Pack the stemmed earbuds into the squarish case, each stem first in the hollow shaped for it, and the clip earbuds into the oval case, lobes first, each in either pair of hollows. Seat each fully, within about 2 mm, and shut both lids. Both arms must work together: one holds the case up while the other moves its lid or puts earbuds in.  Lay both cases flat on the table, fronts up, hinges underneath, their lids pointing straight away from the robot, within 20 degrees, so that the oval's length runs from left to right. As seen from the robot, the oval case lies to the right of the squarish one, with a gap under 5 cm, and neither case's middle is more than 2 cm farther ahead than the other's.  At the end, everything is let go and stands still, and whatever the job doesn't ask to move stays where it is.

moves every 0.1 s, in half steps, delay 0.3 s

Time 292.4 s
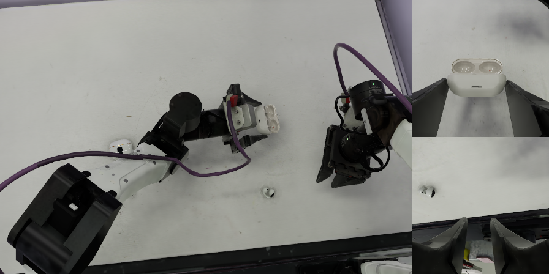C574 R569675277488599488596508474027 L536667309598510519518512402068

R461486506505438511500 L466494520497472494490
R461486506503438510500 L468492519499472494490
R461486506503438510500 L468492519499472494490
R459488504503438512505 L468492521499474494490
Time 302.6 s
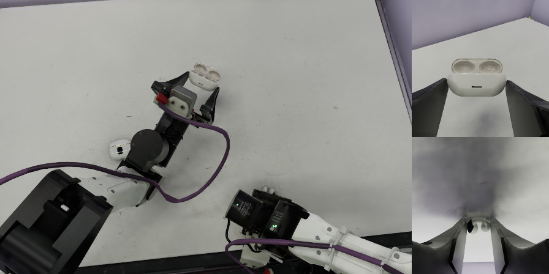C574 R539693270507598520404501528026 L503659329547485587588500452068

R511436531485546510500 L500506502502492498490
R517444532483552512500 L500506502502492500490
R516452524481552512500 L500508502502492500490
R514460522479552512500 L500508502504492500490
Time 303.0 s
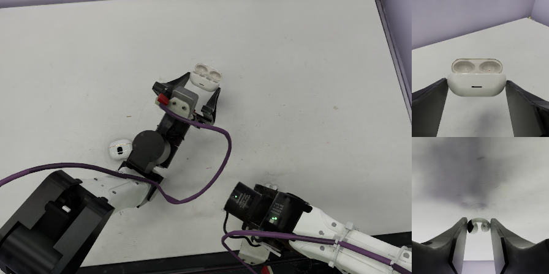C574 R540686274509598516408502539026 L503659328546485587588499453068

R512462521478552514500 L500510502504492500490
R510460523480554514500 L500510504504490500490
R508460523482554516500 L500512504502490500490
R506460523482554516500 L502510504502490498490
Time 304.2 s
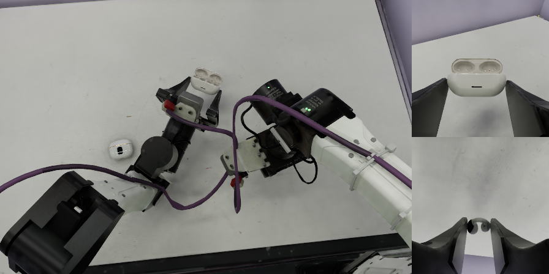C574 R545668295495600500464498593026 L504661327540486591592500460068

R484464535495556524500 L507500509506488499490
R484464535497558524500 L507500509506488497490
R484462537499558524500 L507500509506488499490
R484462540501558524500 L507500507506486499490
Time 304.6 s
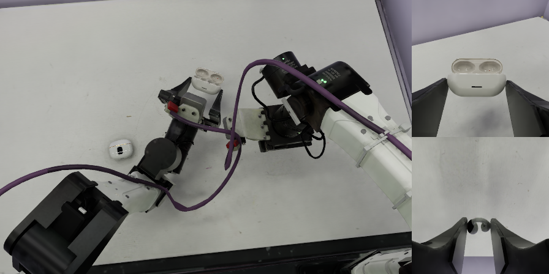C574 R546664300489599502487497599026 L505661327537485592593500462068

R481462542501558524500 L507500507506486499490
R481464544503558524500 L509500507506486497490
R479464546505558525500 L509500507506486499490
R479464548508558523500 L509500507504484498490
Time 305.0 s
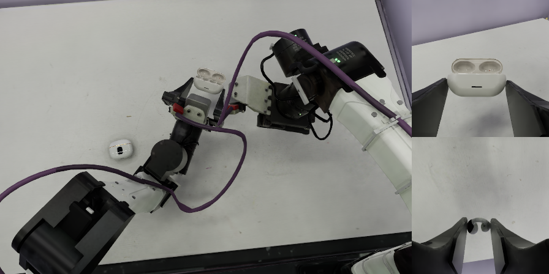C574 R545660306483598507514496599026 L506661328534484593594501466068

R474462554512558523500 L509500507504484498490
R474462560514558524500 L511502507504482498490
R475462564516560520500 L513506507504482500490
R479462566518560518500 L513508505504480500490
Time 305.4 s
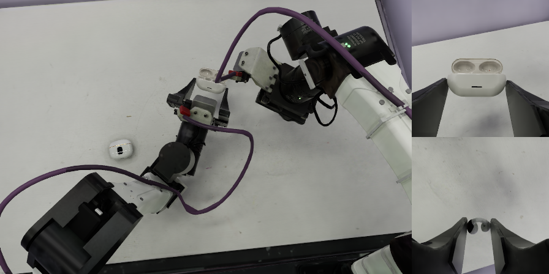C574 R545656311479597513541497591026 L507661328529483594596501471068

R481462568520562516500 L515508506504480500490
R481462568521562514500 L516506504504478500490
R478462570523562512500 L520504504504476500490
R476462570523562512500 L520504504504474502490
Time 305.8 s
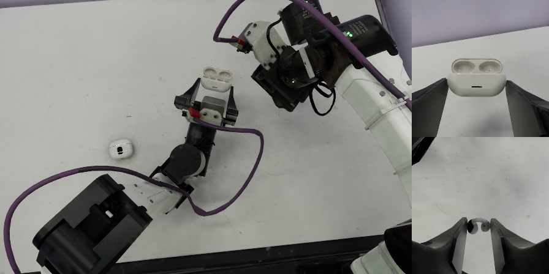C574 R542653317478595522564497577026 L510661328523481596597501477068

R477464568523562510500 L526502505502472502490
R473462566523560510500 L528504503502470504490
R469464565525558509500 L532506503500468504490
R471464561525560507500 L536512502499468508490
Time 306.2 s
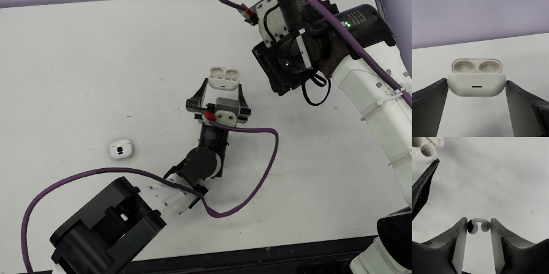C574 R541650326485593534585495552026 L515659328514478597599501486068

R472466559526560505500 L540514500497468510490
R474468558524558505500 L542516500497468510490
R483474542518544502500 L528520501495474512490
R486480537518540502500 L516522500495482512490
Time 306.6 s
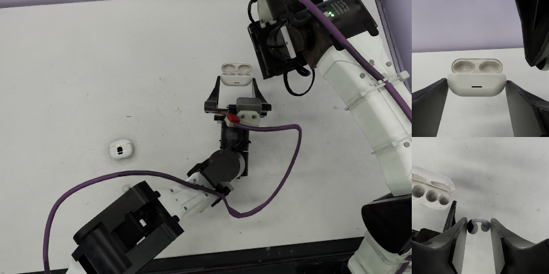C574 R537648332493590543595493531026 L522655328503474597600499497068

R489484531518534502500 L506528501493488511490
R482482532518532504500 L508524503495492510490
R486486523516522504500 L508524505495494508490
R490490515514514503500 L508528503495496508490
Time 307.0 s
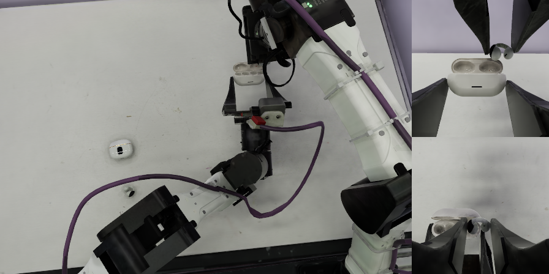C574 R533648338503587548599491510026 L527653327494473596600499506068

R497496506510506501500 L508528501495498508490
R500500504508504501500 L510526501495498508490
R498496502510500501500 L510516501
R498488502512500503500 L510508499
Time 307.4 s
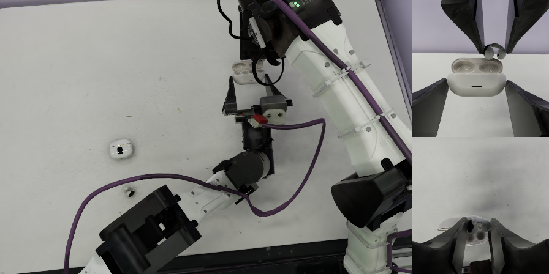C574 R531649340507586550600491500026 L527654328492473596600500509068

R498480502512500503500 L510502499
R496470504514500503500 L508492499
R493464505513500505500 L506488501
R493466505513500505500 L504490498
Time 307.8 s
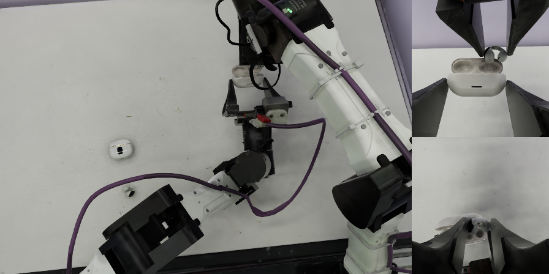C574 R532654339509587548599490500026 L527658328491476597599504510068

R491468505512500505500 L504492498
R491470505512500505500 L502494498
R491472505512498505500 L502494498
R493474505510500505500 L502496498
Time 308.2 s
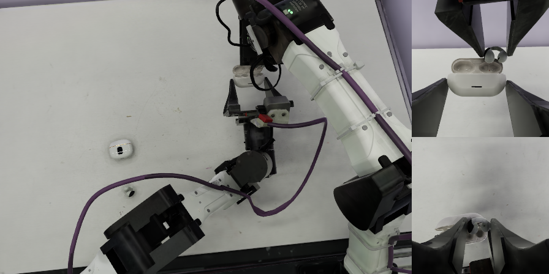C574 R532653339509587549599490500026 L528657328491476597599504510068

R497478506508500503500
R501486506
R502492504 L498504504
R502494502 L496504504
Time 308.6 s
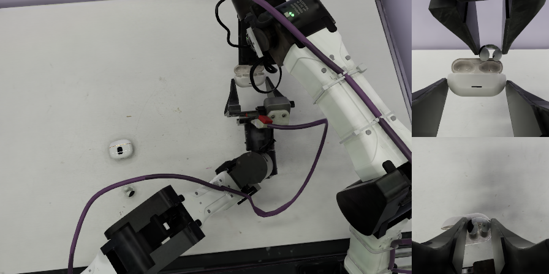C574 R531651339507585552600491500026 L528656328491474596600502510068

R504494502 L496504504
R504494502 L496506504
R502494502 L496506502
R502494502 L498504502
R502494502 L498504500
R502496500 L500504500
L500506500
L498504500
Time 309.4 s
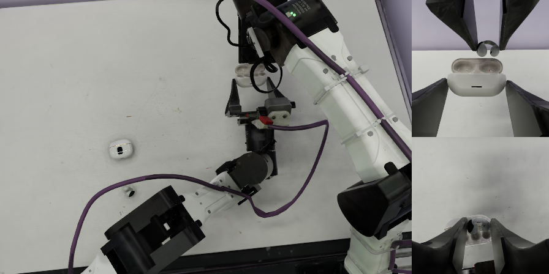C574 R531650340507584553600492500026 L529656328492474596600502509068

hold
hold
hold
hold
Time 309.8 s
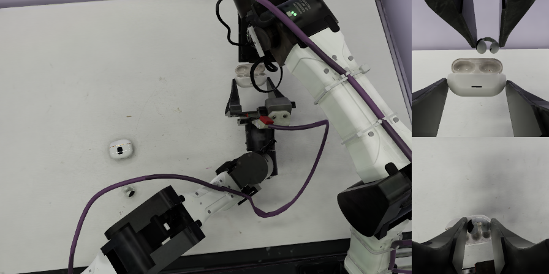C574 R531649340507584554600492500026 L529656328492474596600503509068

hold
hold
hold
hold
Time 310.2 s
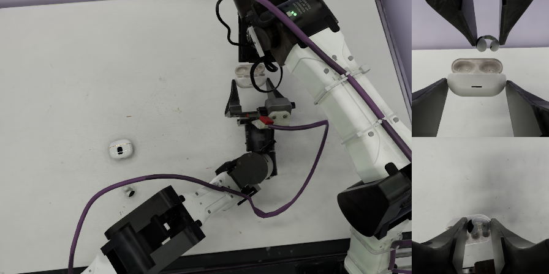C574 R531649340507584554600492500026 L529657328492475596600503509068

R503508492502498502500
R504518484504494504500
R503520486504494502500
R497520492506494505500
R490522501507492507500
R492532497504492504500
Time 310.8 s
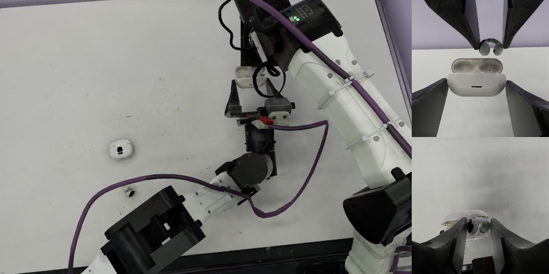C574 R533650337507584553600492500026 L528657328492475596600503509068

R492530497502492504500
R486524499502494504500
R486522501502494504500
R488526497500494502500
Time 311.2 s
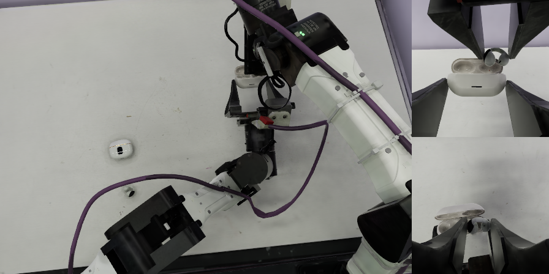C574 R534652335506583555600492500026 L528657328492475596600503509068

R489528493500494502500
R489526493498494502500
R488522495498494502500
R486518499498494502500
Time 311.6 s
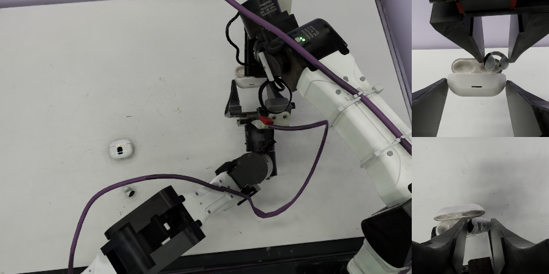C574 R534653335505582557600493500026 L528657328492475596600503509068

R486518499498494502500
R486518499498494502500
R486518499498494502500
R488518497498494502500
R488514497498494502500
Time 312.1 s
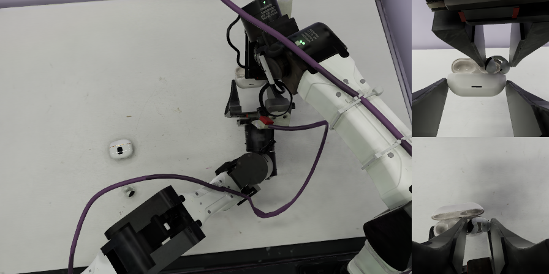C574 R534654334505582557600493500026 L528657328492475597600504509068

R492512495
R496506496
hold
hold
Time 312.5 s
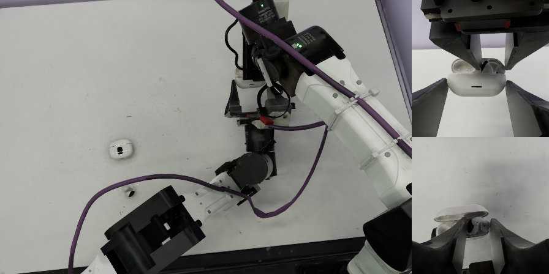C574 R533655334504582557600494502026 L528657328492475597600504509068

hold
hold
R502500500500502500514
R502500500500502500508
R502500500500502500505
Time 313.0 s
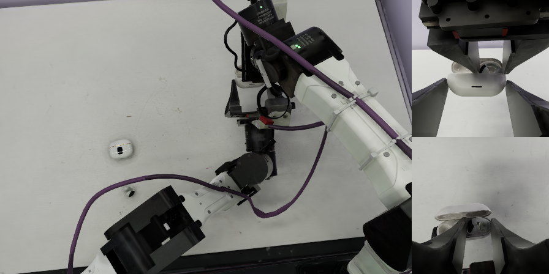C574 R532656334503583556600494503026 L528657328492475596600503509068

hold
hold
hold
hold
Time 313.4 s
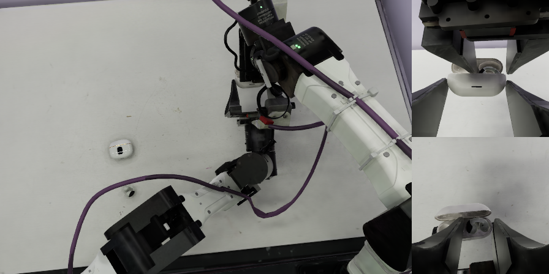C574 R532656334503583556600494503034 L528657328492475596600503509068

R502488504498500500500 L498504500500510496490
R503478506496500498500 L498508500503518494490
R499464514498498500500 L482524500500534496490
R493460523502496500500 L469534507500546496490
R486480519504486500500 L448540515500554498490
R481500510504474498500 L443532522501560494490
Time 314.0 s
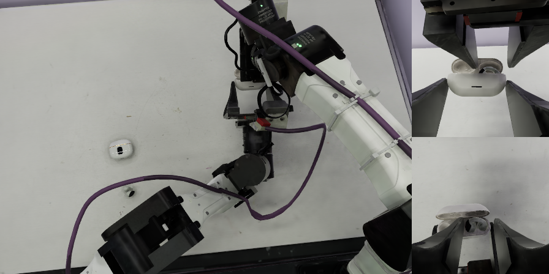C574 R532653334503583556600494503034 L528658327496476597600503504068

R476514497506460499500 L449518523501560494490
R471512491512450503500 L458506520501560494490
R464502480517444506500 L470490517503556494490
R456484483523440510500 L476482516503552494490
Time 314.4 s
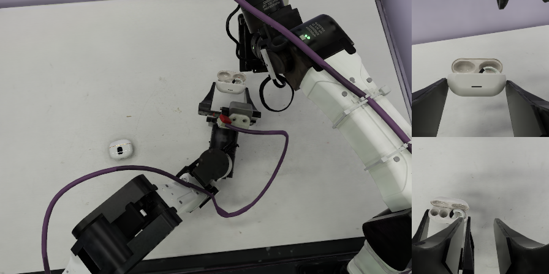C574 R530649336498581559599495511034 L515668330520482596598506481068

R449480485527440513500 L478480514505548494490
R444488482525438515500 L478480514502544496490
R440500476523438514500 L476484514502540498490
R436502473521438514500 L476484514502538498490
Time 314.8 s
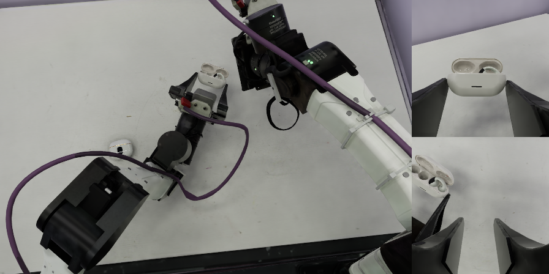C574 R528653331484579559595496531034 L507667334538483591592504462068

R433502471520438516500 L478486514500534500490
R431500469522438516500 L478488516498534500490
R429500464522438518500 L480484518498530500490
R428500460520438520500 L482476522500530500490
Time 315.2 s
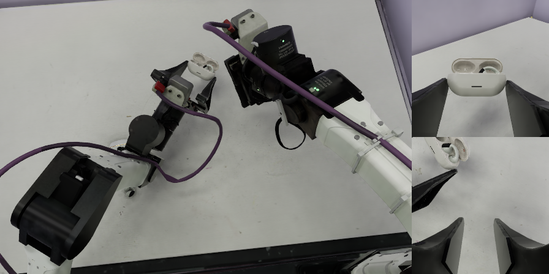C574 R522656325463574557582498557034 L500664339554481582584503446068

R424500458520438522504 L481470524502528498490
R422500454520438524500 L481468526502526498490
R419504449518438524500 L481470526502526498490
R415504447517438526500 L479472526500524500490
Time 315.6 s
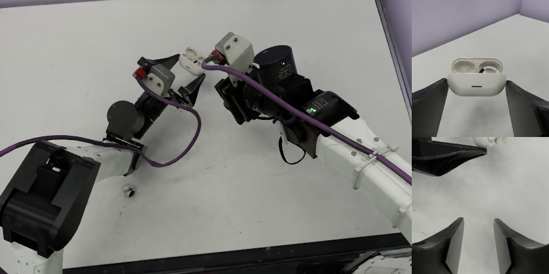C574 R516659319447569550567499574035 L496663341563483576577502436068

R411502444517438528500 L481474526500524500490
R410506440515438528500 L479480524498522500490
R410514438511440527500 L481484524498520500490
R410522436509442527500 L481490524496518500490
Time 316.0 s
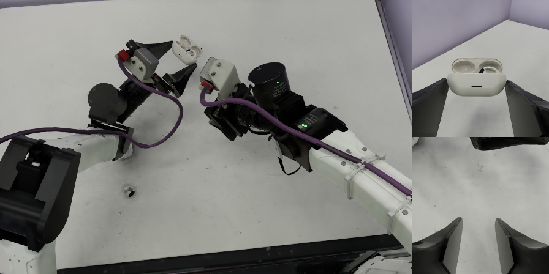C574 R505663310428560535543500590038 L491657346572481567568502427068

R431526450506454521500 L486502521494514501490
R431530448504456521500 L486508521492512501490
R427526448504456523500 L484516522492512501490
R433524451502460520500 L485516525492510501490
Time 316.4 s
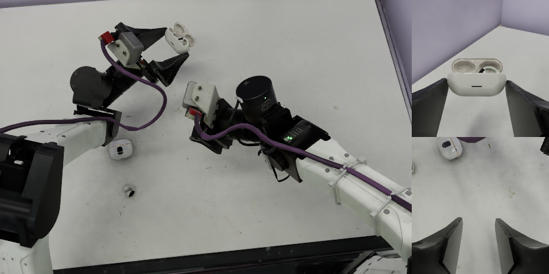C574 R495664302416551520523500597038 L488651349577478560562504422068

R430530442500460520500 L481518528492510501490
R430530440498460520500 L481528528490510501490
R430528442500460520500 L483538528488510501490
R426532438496462520500 L481542530486508501490
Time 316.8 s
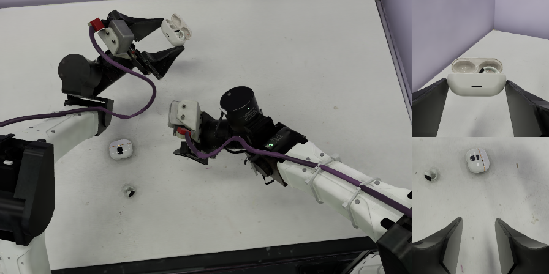C574 R486667296410544506506500600038 L487645350581478554556505418068

R424528440496462522500 L483544530484508500490
R420522441497464524500 L481540530486508501490
R436510459498472520500 L485542527486506501490
R439502467498476520500 L485544527486504501490
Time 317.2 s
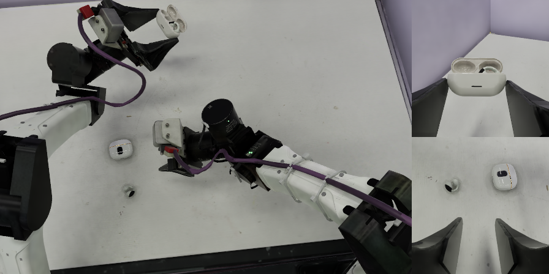C574 R476673287408538490490501599038 L484642352584477549552506415068

R442494476498480518500 L485548527486504501490
R442498476496480518500 L487546529486504501490
R449508470495480513500 L485548529486502501490
R459510473495482512500 L485550527486500501490
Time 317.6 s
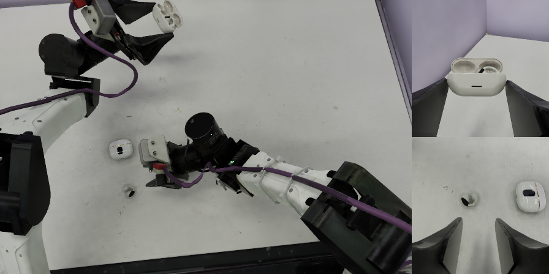C574 R468677280408532479478501598038 L483640354586477545548506412068

R470504483495486510500 L488550523486500499490
R477506490495490508500 L487548527486500499490
R481508492495492506500 L485546529488498499490
R481516490496492504500 L482542532490498499490
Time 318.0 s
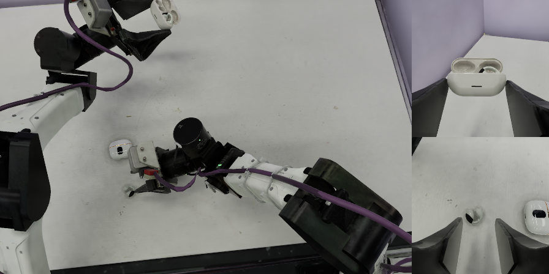C574 R462678276408527473472501596038 L482638355588477542545506411068

R483520490496492502500 L482540532490498499490
R483522490496492502500 L482540532488498499490
R483518492496492502500 L485544531488498499490
R485514494496492504500 L487550527486498499490
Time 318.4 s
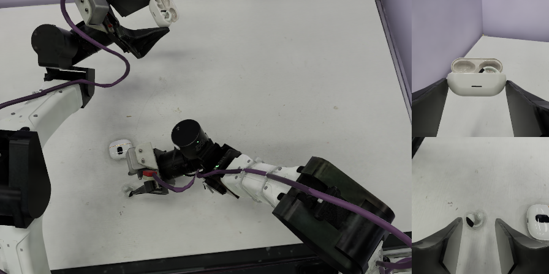C574 R461680275408526471471501596038 L481637356588477540543507410068

R487508495498494504500 L489554525486496499490
R487504495498494504500 L489556525486496501490
R488504495498494504500 L489556525486496501490
R488504495496494504500 L489554525486496499490
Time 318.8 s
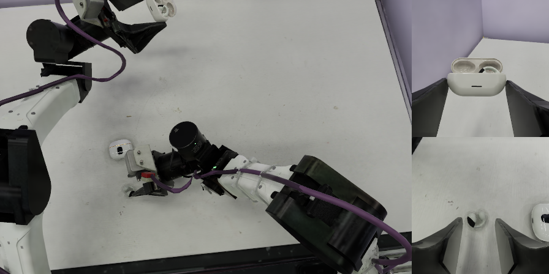C574 R460682275408527471470502595038 L480635357589476539542508410068

R488506495496494502500 L492552521488494499490
R490506495496494502500 L492538515490496499490
R494502495 L497514508496496500490
R498500496 L500494504
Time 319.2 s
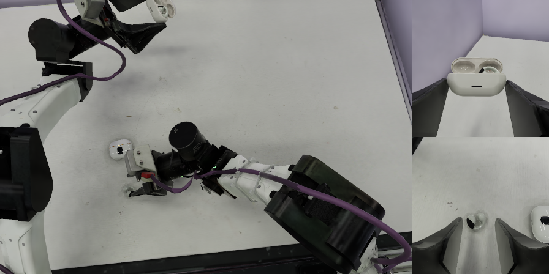C574 R460682275408526470470501595038 L479639359589478540542505409068

L500488502
L500488502
L500488500
L500490498
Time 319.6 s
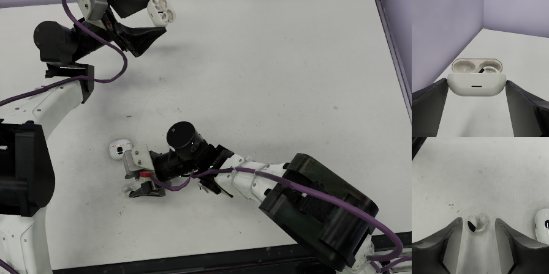C574 R459682274409525468467503595038 L479644360589480542543501410068

L500490498
L502490498
L502490498
L500490498
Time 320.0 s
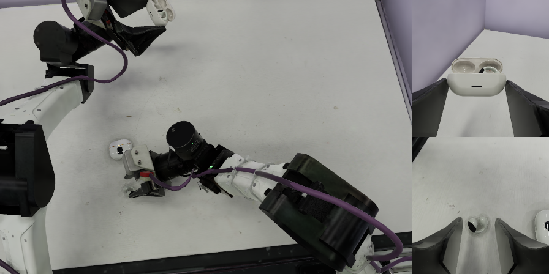C574 R459682274409524467467503594038 L479644360588479543544501410068

L500492498
L500492498
L500492498
L500492498
L500492498
L502492498
L502492498
L500492498
R498504500500488500500 L500492498
R496508498502474500500 L500492498
R496512496500462500500 L500494498
R503518488500454498500 L500492498
R514528485496462496500 L500494498
R522532484495472493500 L500494498
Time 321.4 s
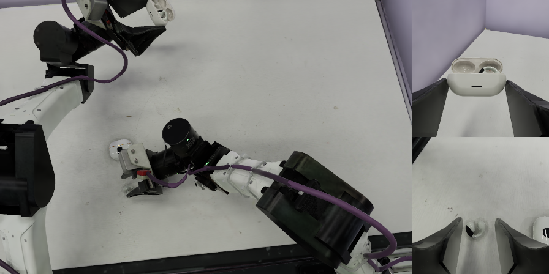C574 R456682275410524463462501592038 L479644360588479543544501410068

R526534481495482493500 L502496498
R522530484494488495500
R515524492496492498500
R513522495496494500500
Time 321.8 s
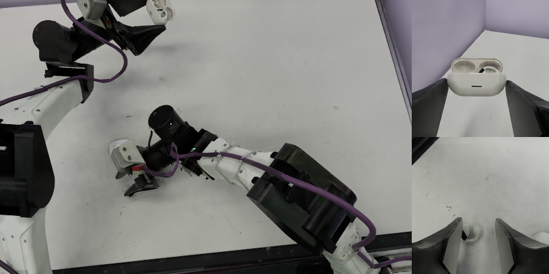C574 R455685274418524449447501585038 L479643360588479543544502410068

R510518497
R510510497
R508502499
R508498499
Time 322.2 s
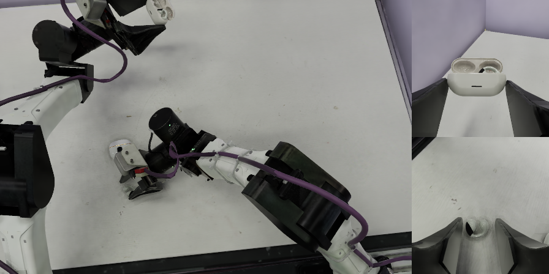C574 R456688273419525447446502584038 L479643360588479543544502410068

R508498501
R508498501
R508498501
R506500501
